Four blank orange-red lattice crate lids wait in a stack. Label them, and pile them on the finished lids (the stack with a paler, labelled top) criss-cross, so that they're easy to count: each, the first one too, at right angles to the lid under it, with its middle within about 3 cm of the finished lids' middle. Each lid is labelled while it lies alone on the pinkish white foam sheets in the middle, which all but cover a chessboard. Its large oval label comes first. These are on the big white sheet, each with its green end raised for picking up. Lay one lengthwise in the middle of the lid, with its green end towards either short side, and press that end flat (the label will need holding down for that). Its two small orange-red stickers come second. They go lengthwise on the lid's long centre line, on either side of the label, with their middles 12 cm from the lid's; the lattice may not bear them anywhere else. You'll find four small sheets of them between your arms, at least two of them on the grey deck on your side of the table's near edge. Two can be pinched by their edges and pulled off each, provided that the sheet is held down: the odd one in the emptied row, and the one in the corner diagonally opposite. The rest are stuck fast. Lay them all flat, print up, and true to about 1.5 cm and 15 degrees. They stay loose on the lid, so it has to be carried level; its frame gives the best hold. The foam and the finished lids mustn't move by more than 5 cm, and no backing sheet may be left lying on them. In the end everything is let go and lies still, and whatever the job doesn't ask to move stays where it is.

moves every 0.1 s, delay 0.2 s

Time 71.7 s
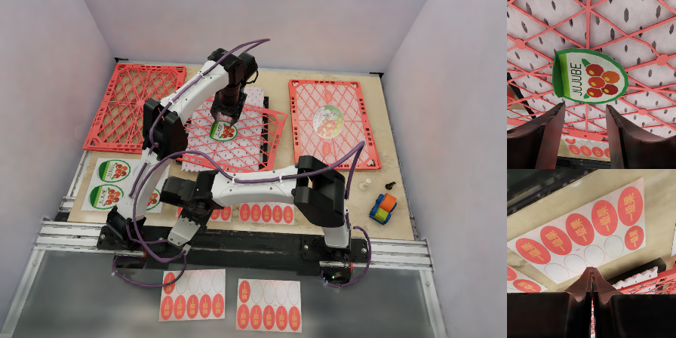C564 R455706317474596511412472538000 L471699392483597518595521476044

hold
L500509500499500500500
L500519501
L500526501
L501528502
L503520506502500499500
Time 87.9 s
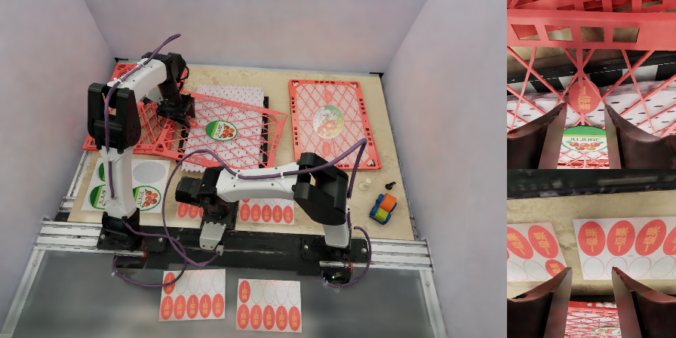C564 R474712315501600501401500512043 L438709397500600494526505597041

L502506497
L502505498
L501503499
L500491500
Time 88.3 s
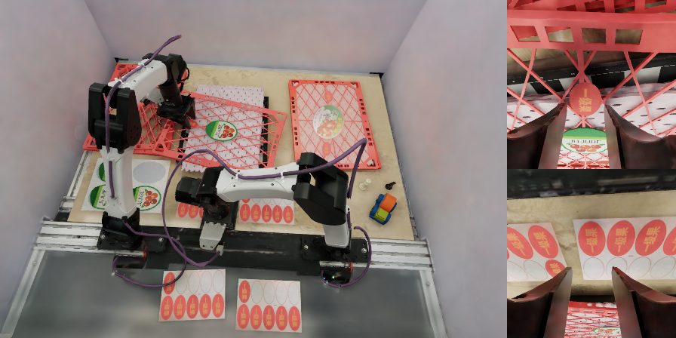C564 R474712315501600501401500512043 L439710397500600493526507596041

L500482500
L509470487500509500500
L519459475501517500500
L532464452501531500460
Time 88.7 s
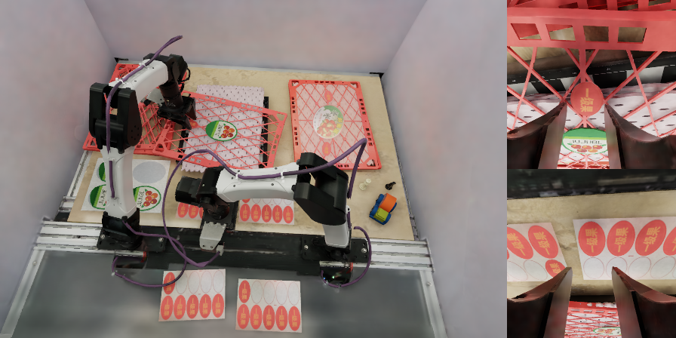C564 R474712315501600501401500512043 L439709396499600493526507596041

L542465436502543499460
L546473424503550499475
L547481426504552498500
L546490430504553497500
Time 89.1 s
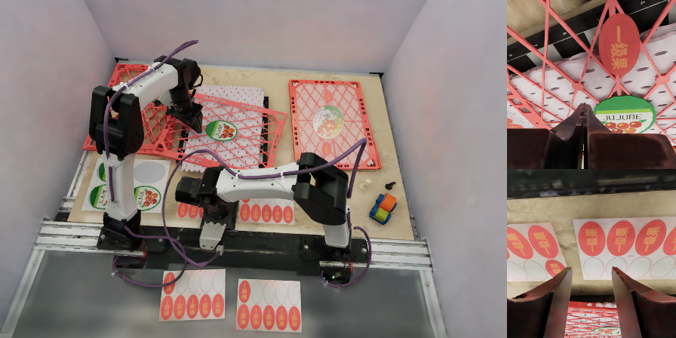C564 R474712315501600501401500512043 L453704375495599490562511578000

L546493434505552497500
L547495436505552496500
L548495435505552495500
L537503451505542495500
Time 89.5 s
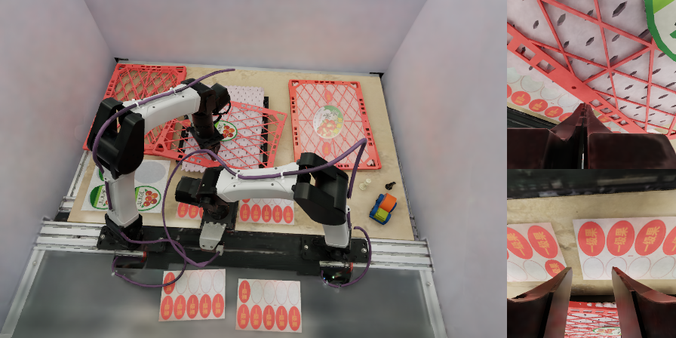C564 R473712315500600501401500512043 L466705353491599491590512542000

L527511466505532494500
L513511487504518495500
L506507502504509495500
L505500508504505495500
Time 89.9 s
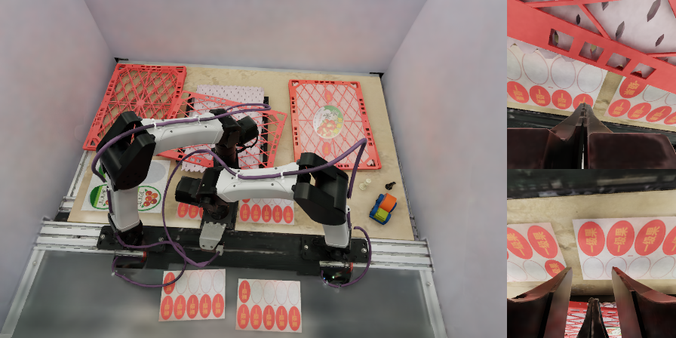C564 R473712315500600501401500512043 L475711336490599495599511505000

L504498507504504496500
L502496505503503497500
L501495504502503497500
L500494504502502498500
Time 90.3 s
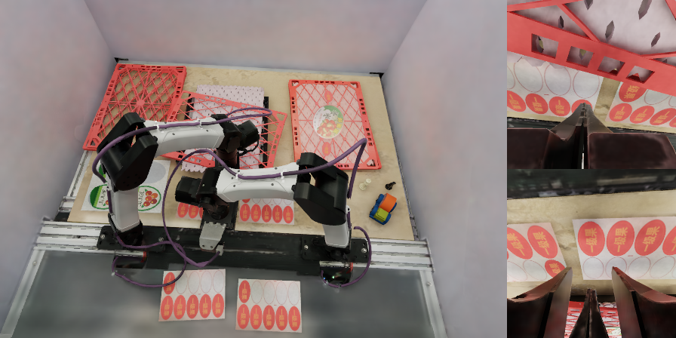C564 R473712315500600501401500512043 L476712337492600496600509504000

L500494504502502498500
L500494503502502498500
L500494503
L500494503
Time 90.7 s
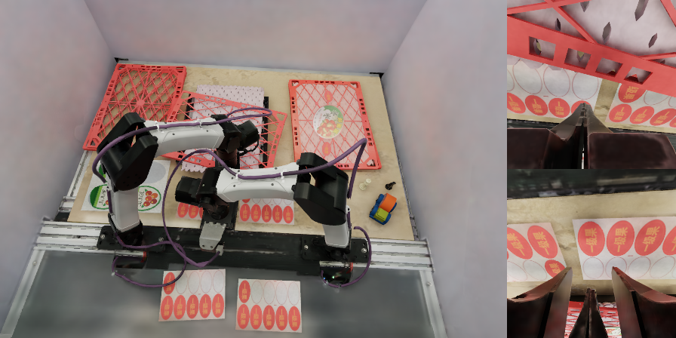C564 R473712315500600501401500512043 L476712337492600497600508502000

L500495503
L500496502
L499499502
hold
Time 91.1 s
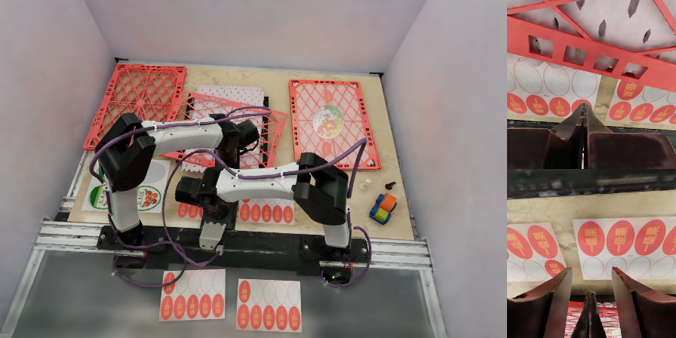C564 R473712315500600501401500512043 L476711338494600498600506501000

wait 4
R498513500500500502500 L501504493
R495526500501501503500 L502507486
R498532499 L502515484
R502532498500501499500 L504520486
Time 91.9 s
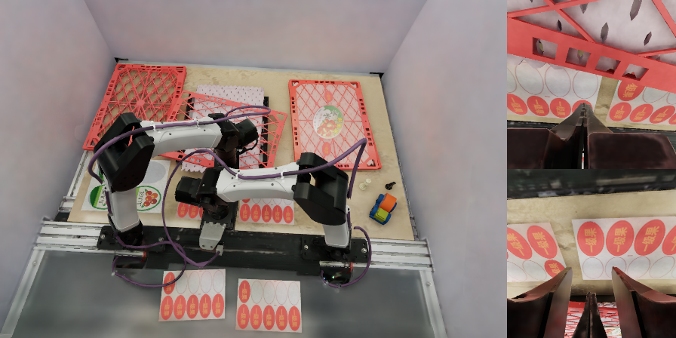C564 R472715315498600502401498512043 L475712337493600498600507501000

R506524498 L507520492
R507519498500501499500 L507519497
R509517497 L507518500
R508516497 L505519499
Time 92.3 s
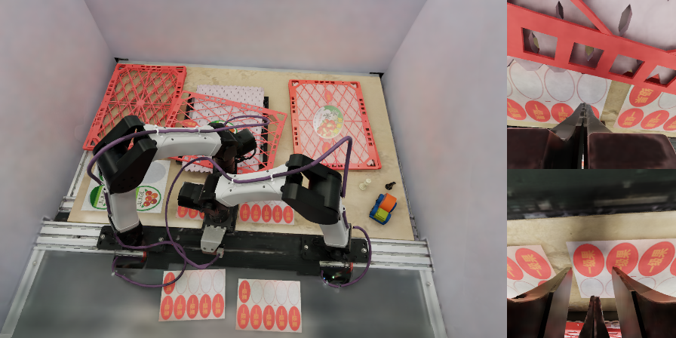C564 R473721315499600501401499513043 L474717334493600498600507500000

R507513497 L502520498
R509513497 L500521497
R509512497499500497495 L500518497498498502500
R509512497499500497495 L500515497498499502500
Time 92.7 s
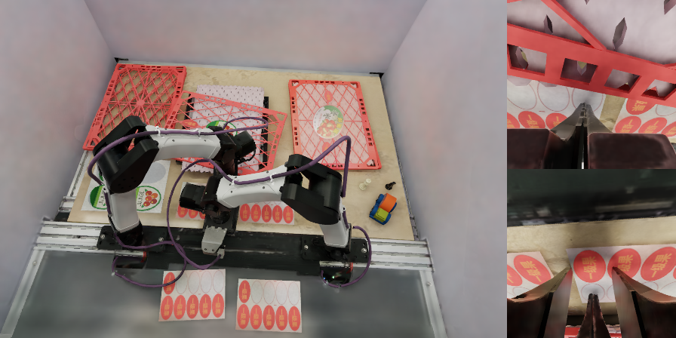C564 R473722315498600502401498513043 L475720334496600500600504500000

R509512497499500497500 L501513497498499502500
R510512497499500496500 L501513496498499502500
R510512497499500496500 L501513496498499502500
R510512497499500496500 L501513496498499502500
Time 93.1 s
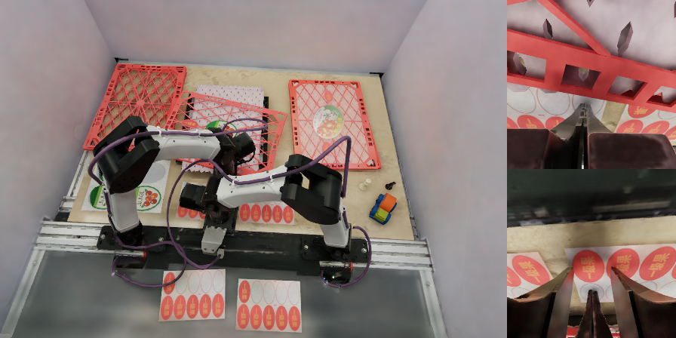C564 R473722315498600502401498513040 L475720334496600500600504500000

R510512497499500496494 L501513497498499502500
R510512497499500497494 L501512498498498502500
R510512497499500496494 L501512498498498502500
R509512497499500496500 L501512497498499502500
R509512497499499496500 L501512498498499502500
R509512497499499496500 L501512498498498502500
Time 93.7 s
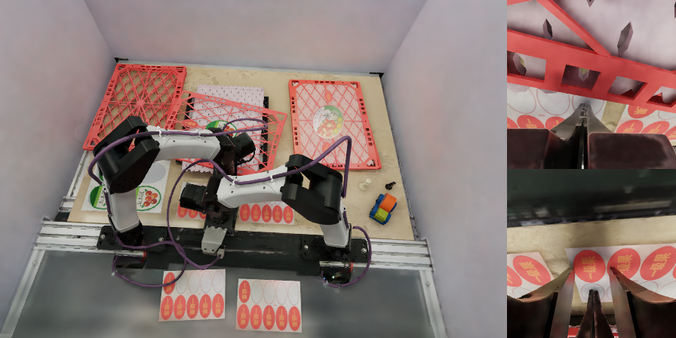C564 R473722315498600502401498514037 L475720334496600500600504500000

R509512497499499496507 L501512498498498502500
R509512497499499496504 L501512498498499502500
R509512497499499496500 L501512498498499502500
R509512497499499496500 L501512498498498502500
R508512497499499497500 L501512498498498502500
R508512497499499497500 L501512497498499502500
R508512497499499497500 L501512498498498502500
